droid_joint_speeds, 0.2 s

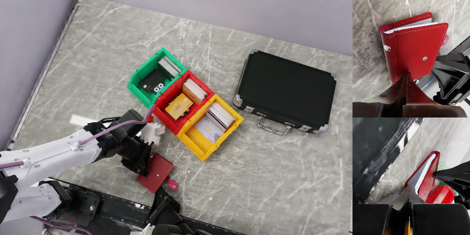R joints 87 103 25 36 17 -75, 102 43 13, 34 71 -62, 26 56 79, 0. L joints -33 90 38 -24 33 -21, 151 95 29, -11 -58 -81, -22 -78 59, 0. Camera 143 -4 766, 26 7 -96, 27 -96 0

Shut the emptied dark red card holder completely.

[0.04, -0.44, -0.14, -0.35, 0.03, 0.04, 1.00, 0.01, 0.00, -0.02, 0.02, 0.01, 0.00, 1.00]
